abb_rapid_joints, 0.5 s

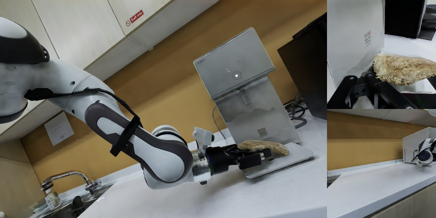R joints 28 33 -42 -127 -110 134 -14, 567 -308 63, 39 -89 -22, -92 -40 -2, 69. Camera 43 -295 283, 93 37 3, 34 -83 -44
MoveAbsJ [27.6,33.4,-41.8,-127.4,-110.0,133.9,-14.0], vmax, fine, tool0;
g_MoveTo 69.4;

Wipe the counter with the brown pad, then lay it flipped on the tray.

MoveAbsJ [26.3,31.1,-41.1,-128.7,-107.9,139.5,-18.2], vmax, fine, tool0;
g_MoveTo 69.9;
